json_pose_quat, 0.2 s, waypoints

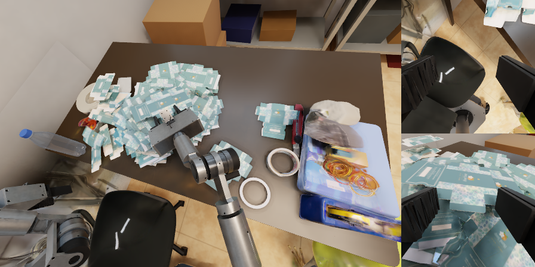R 676 119 125, 63 61 -48, 66 -74 -7, 68. L 350 446 105, 21 1 -98, 60 -79 12, 72. Camera 454 -132 579, 34 24 -91, 18 -97 -19
{"right": {"position": [0.676, 0.119, 0.125], "rotation": [0.209, -0.811, -0.290, -0.463], "gripper": 0.068}, "left": {"position": [0.350, 0.446, 0.105], "rotation": [0.031, 0.941, 0.321, 0.099], "gripper": 0.072}}

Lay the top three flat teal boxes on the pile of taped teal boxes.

{"right": {"position": [0.668, 0.112, 0.143], "rotation": [0.209, -0.811, -0.289, -0.464], "gripper": 0.072}}
